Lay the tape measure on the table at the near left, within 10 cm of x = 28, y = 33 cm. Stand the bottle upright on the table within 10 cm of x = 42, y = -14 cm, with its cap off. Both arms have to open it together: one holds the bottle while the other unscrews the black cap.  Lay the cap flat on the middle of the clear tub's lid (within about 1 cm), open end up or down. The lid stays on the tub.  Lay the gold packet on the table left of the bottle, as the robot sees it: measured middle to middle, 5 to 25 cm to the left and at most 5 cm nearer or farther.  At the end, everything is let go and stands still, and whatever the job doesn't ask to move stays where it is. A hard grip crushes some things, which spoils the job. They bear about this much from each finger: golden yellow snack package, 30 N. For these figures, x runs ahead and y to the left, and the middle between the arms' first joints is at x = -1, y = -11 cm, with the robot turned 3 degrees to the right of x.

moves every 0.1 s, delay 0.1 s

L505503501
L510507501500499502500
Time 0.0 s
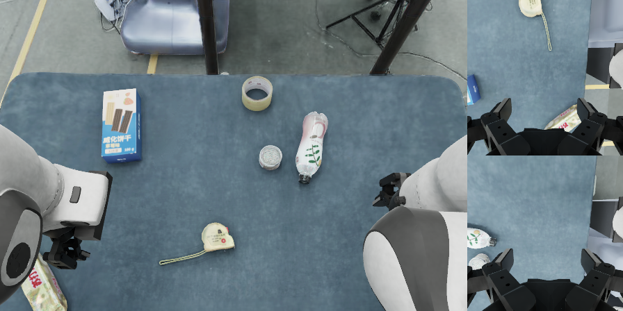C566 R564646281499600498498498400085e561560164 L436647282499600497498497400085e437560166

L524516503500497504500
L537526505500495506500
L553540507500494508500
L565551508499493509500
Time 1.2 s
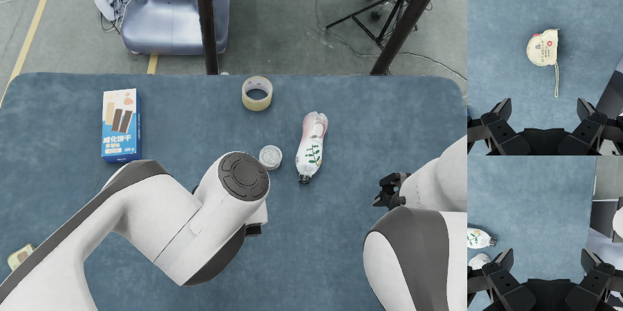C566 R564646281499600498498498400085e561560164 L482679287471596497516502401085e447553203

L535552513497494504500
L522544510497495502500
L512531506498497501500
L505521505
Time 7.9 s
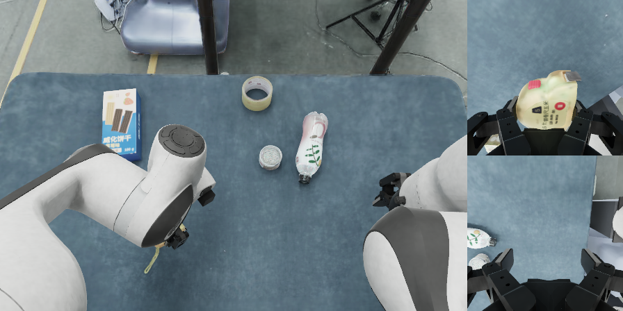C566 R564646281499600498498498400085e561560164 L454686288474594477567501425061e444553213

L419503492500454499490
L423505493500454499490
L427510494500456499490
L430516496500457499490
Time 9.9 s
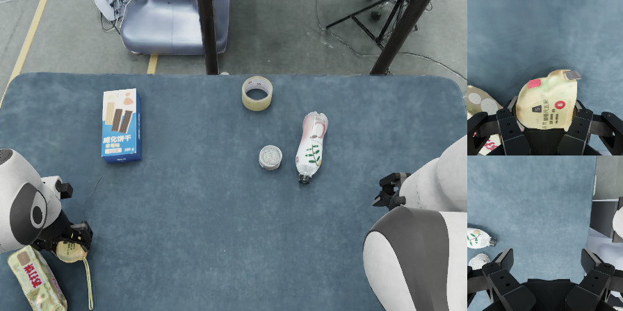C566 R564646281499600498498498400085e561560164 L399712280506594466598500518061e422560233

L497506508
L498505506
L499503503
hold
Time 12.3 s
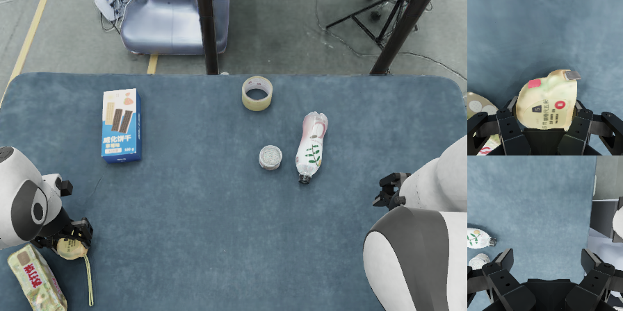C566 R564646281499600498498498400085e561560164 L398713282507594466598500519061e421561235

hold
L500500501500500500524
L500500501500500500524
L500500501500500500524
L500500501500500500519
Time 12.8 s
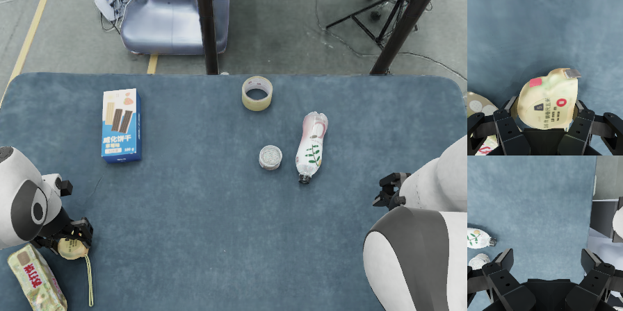C566 R564646281499600498498498400085e561560164 L398713282507594466598500519072e421561235

L500494500500500500508
L500489499
L501471499
L502454499499501500500
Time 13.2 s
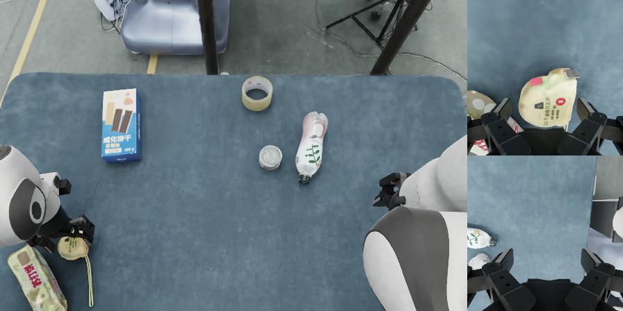C566 R564646281499600498498498400085e561560164 L398711283507594467598500520085e422560233

L517440505500512500500
L532432512500523500500
L551442519501534500500
L563456523501541500500
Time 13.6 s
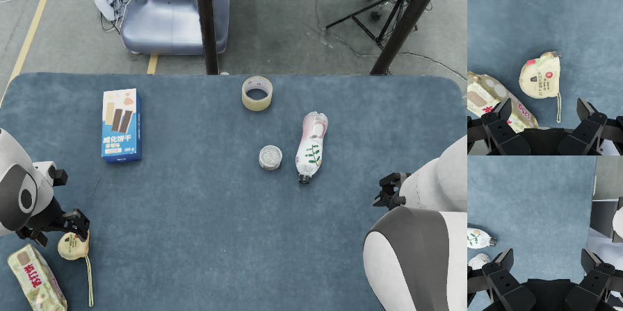C566 R564646281499600498498498400085e561560164 L402695284503594466600500508085e428555223

L568474524500545500500
L566486523499547501500
L562495524498548502500
L559497526498549502500
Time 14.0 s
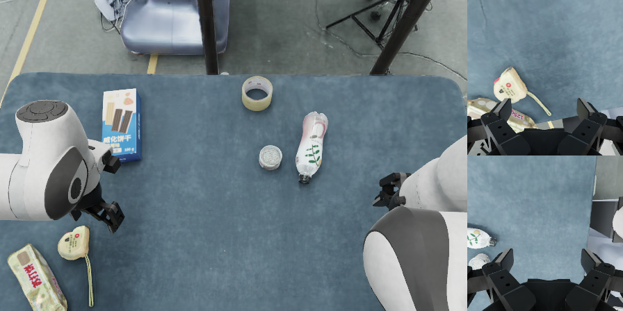C566 R564646281499600498498498400085e561560164 L424685292490595470594499465085e437553215

L558498530499549502500
L559500534499549502500
L561502536499548502500
L564505539499548502500
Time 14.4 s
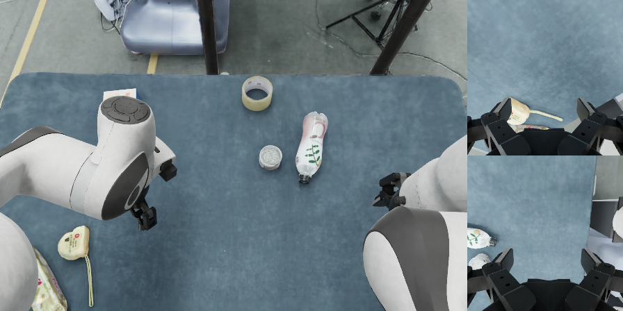C566 R564646281499600498498498400085e561560164 L444682298475594478566500425085e441553216

L566508540499548501500
L568509540499548501500
L569510540498548500500
L570509540498548501500
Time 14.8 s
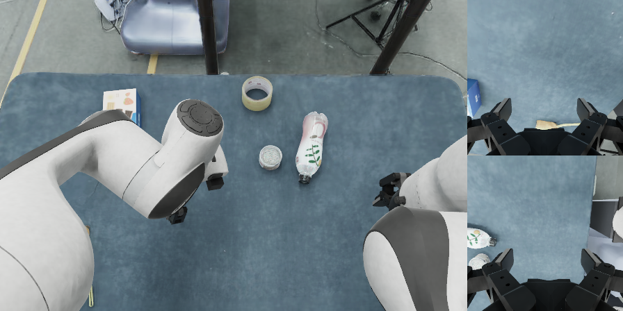C566 R564646281499600498498498400085e561560164 L463681306467594493523501403085e444554220

L571509541498548501500
L572509541499548500500
L573509541499548500500
L574509540499548500500
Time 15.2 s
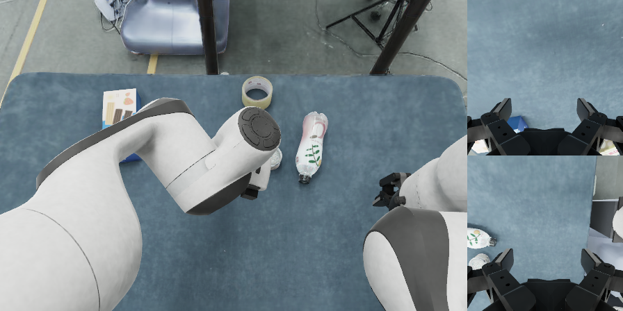C566 R564646281499600498498498400085e561560164 L483680315467594509475501403085e447557227

L575509540499548500500
L576509539499548500500
L577510539499548500500
L577510539499548500500
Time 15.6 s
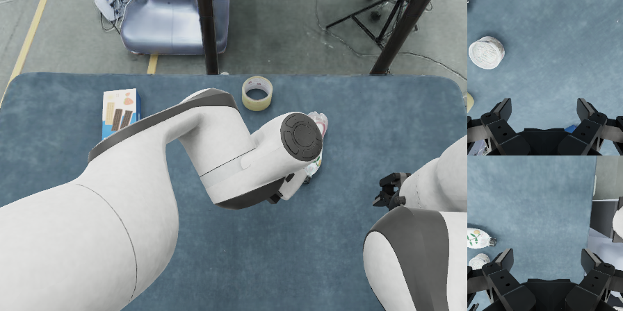C566 R564646281499600498498498400085e561560164 L503679324475594524432500426085e450560234

L578512540500548500500
L578513540500548500500
L579516541500547500500
L580518541499547500500
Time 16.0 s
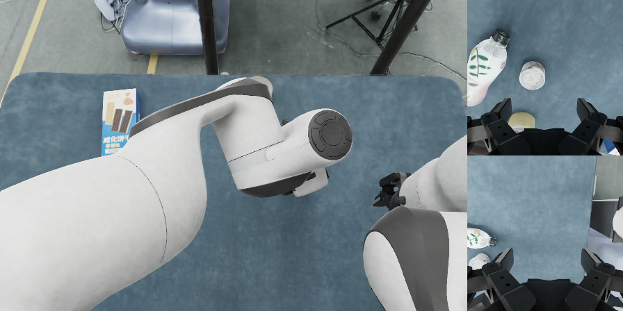C566 R564646281499600498498498400085e561560164 L524679333488594533406500467085e453566243

L575522540500543500500
L570526540500539499500
L556530535500530499500
L544533531500522499500
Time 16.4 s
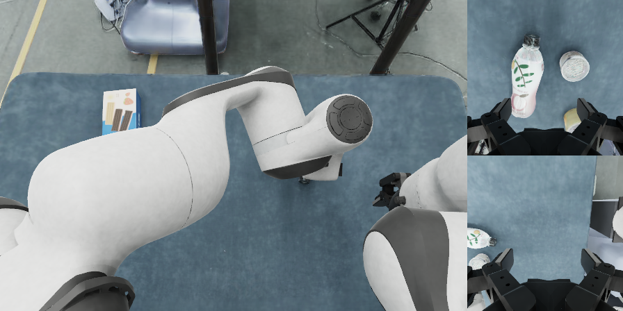C566 R564646281499600498498498400085e561560164 L543681341502594534400499509085e456575254

L529530525500513499500
L520526521501508499500
L514520516501505499500
L510515514502503499500
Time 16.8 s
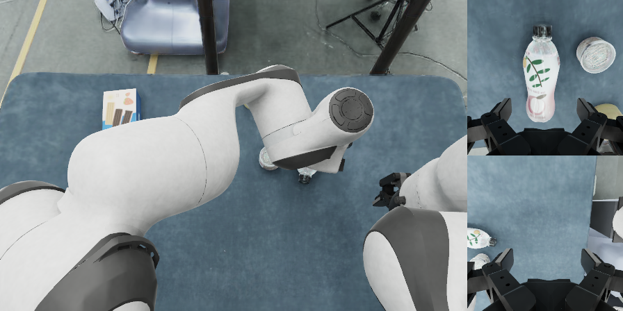C566 R564646281499600498498498400085e561560164 L550688346507595532403500522085e459583261

L509511512502503499500
L508510511502502499500
L507510510502502499500
L507511510
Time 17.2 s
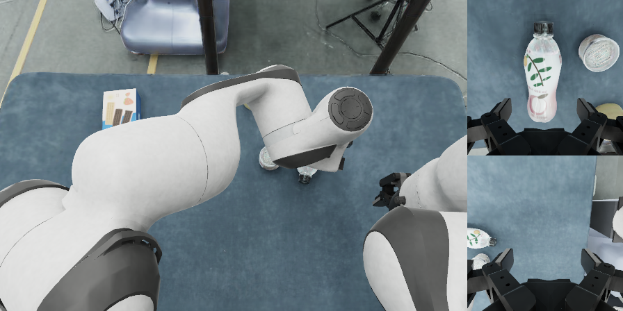C566 R564646281499600498498498400085e561560164 L550688347507594532403500523085e459584262

L506511508
L505509506
L503505504
L501501502
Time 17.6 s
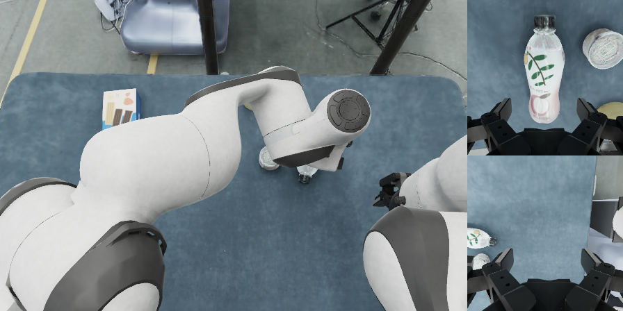C566 R564646281499600498498498400085e561560164 L552691349509594533403500525085e459587264

L500497501
L499496500
L498496499
L497498498
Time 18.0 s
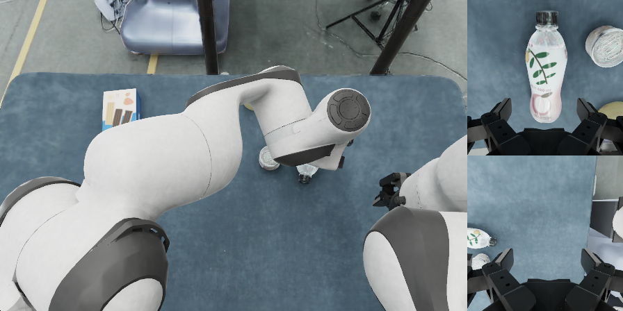C566 R564646281499600498498498400085e561560164 L553691350509594533403501525085e460588264

L497498498
L497498498
L497498498
L497498498
L497498498
L497499498
L497499497
L497500497
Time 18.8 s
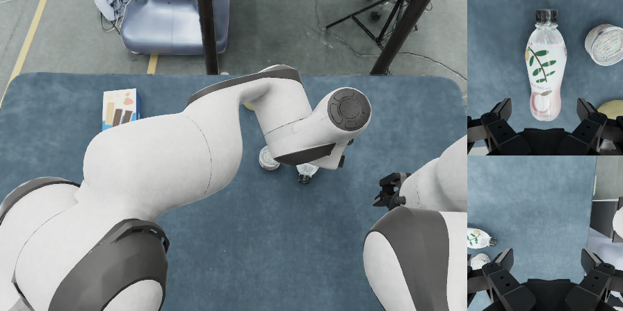C566 R564646281499600498498498400085e561560164 L552691350509594533403501525085e460587264

L498501497
L498501497
hold
hold
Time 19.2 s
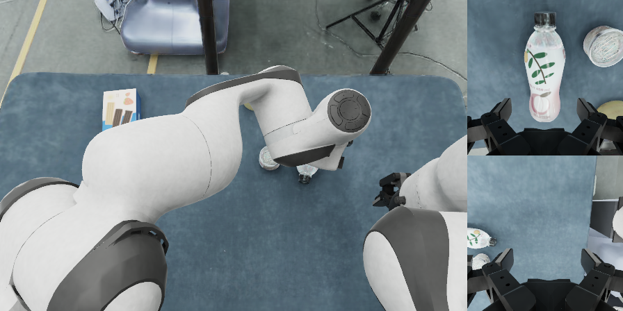C566 R564646281499600498498498400085e561560164 L552691349509594533403500525085e460587264

hold
hold
hold
L501505502
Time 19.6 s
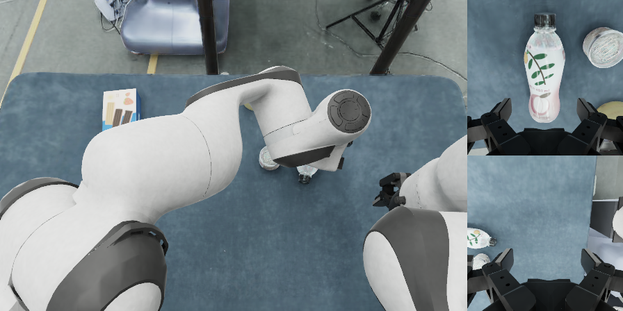C566 R564646281499600498498498400085e561560164 L552691349508594533403500525085e460587264

L502510504
L503524509
L506538513
L510548517
L515553521
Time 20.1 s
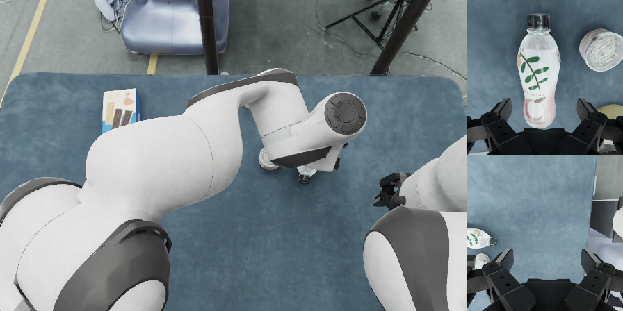C566 R564646281499600498498498400085e561560164 L549695350506594533403498524085e461589265

L517547521
L518540521
L516528518
L515519516
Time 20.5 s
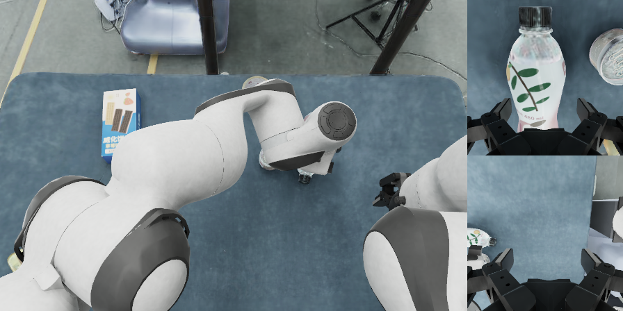C566 R564646281499600498498498400085e561560164 L550708352507595532403499524085e463596268

L513512514
L512508513
L511507511
L510508510
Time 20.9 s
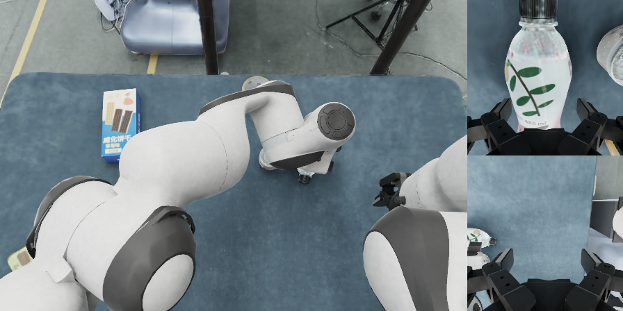C566 R564646281499600498498498400085e561560164 L551710354507594532403499524085e465599270

L510508509
L509509509
L509508508
L507506507
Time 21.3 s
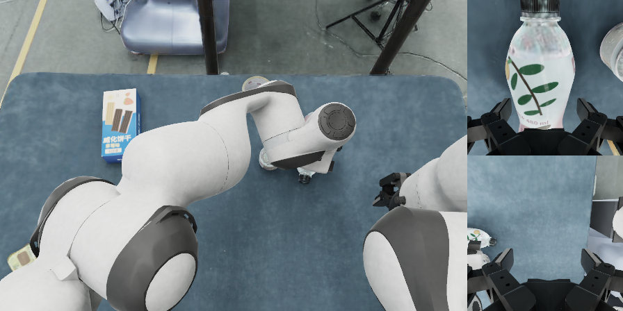C566 R564646281499600498498498400085e561560164 L552711355507594533403499524085e465601270

L504502505
L502499503
L500496501
L499496499
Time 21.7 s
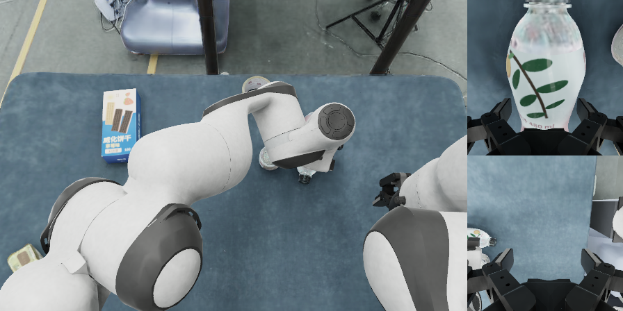C566 R564646281499600498498498400085e561560164 L554713357509594533403501524085e466604271

L498497498
L498498498
L498498498
L498498498
L498498498
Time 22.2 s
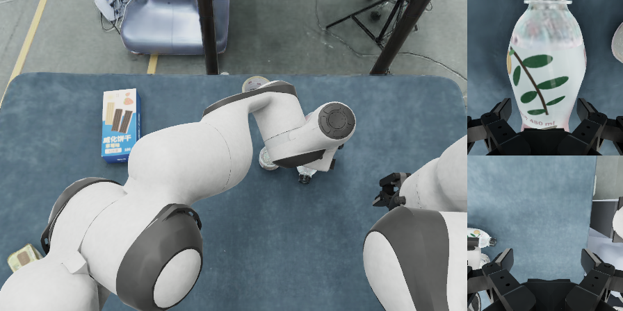C566 R564646281499600498498498400085e561560164 L554712357509594533403500524085e466604271

L498498498
L498498498
L498498497
L498499497
L498499497
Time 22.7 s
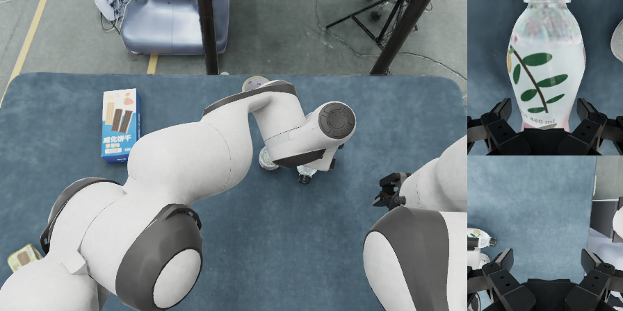C566 R564646281499600498498498400085e561560164 L554712357509594534403500525085e466604271

L498500497
L498500497
L498500498
L498500499
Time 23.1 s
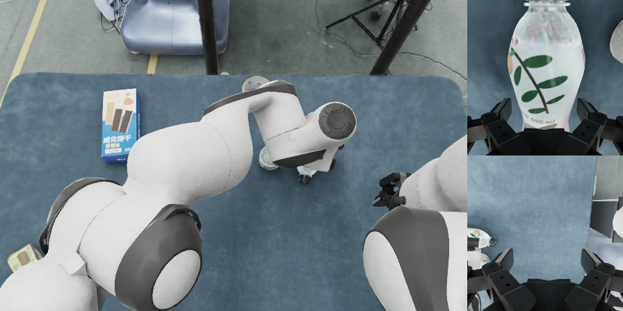C566 R564646281499600498498498400085e561560164 L554712357509594534403500525085e466603271

L498500500
hold
hold
hold
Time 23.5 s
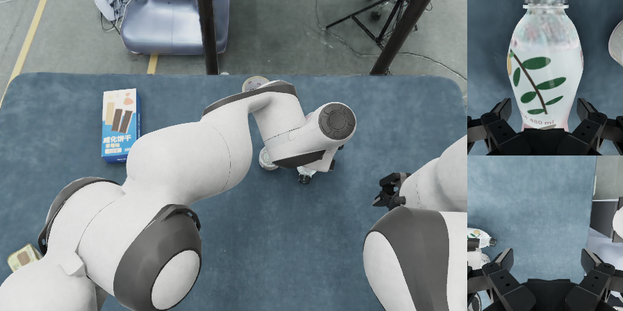C566 R564646281499600498498498400085e561560164 L554712356509594533403500525085e466603271

hold
hold
hold
R500500500500500500466 L501500499499500500460
R500500500500500500466 L501500499499500500460
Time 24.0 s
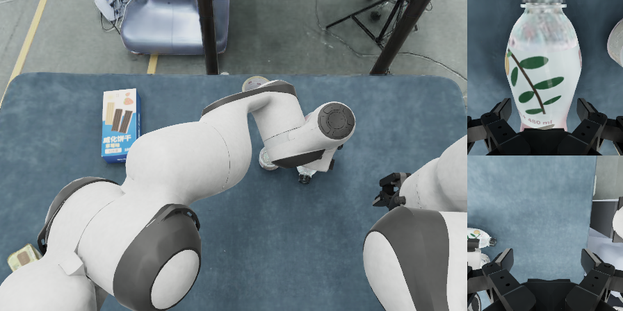C566 R564646281499600498498498400084e561560164 L553712357509594533403500525085e466603271

R500500500500500500468 L501500499499500500460
R500500500500500500484 L501500499500500500460
L501500500500500500460
L501501500500500500460
